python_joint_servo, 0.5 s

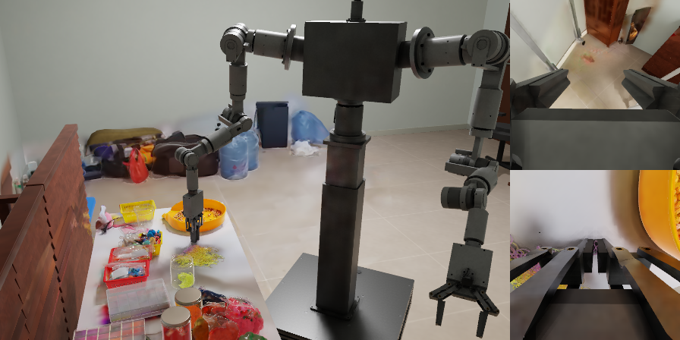R joints 80 -94 -48 -77 12 70 61, 288 -553 16, 1 0 -100, -100 -1 -1, 6. L joints 77 97 -97 -81 11 45 -16, 699 463 223, 74 -1 -67, -2 -100 0, 74. Torso joints 147. Base. Camera 1671 422 930, -84 -42 -34, -45 89 0
right.servo_j([1.391, -1.639, -0.839, -1.346, 0.218, 1.230, 1.063])
right.gripper.move(0.006)
left.servo_j([1.348, 1.686, -1.697, -1.416, 0.201, 0.779, -0.277])
left.gripper.move(0.074)
torso.move(0.147)
base.move(0.000, 0.000, 0.000)

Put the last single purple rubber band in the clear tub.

right.servo_j([1.329, -1.631, -0.826, -1.680, 0.258, 1.524, 1.106])
right.gripper.move(0.000)
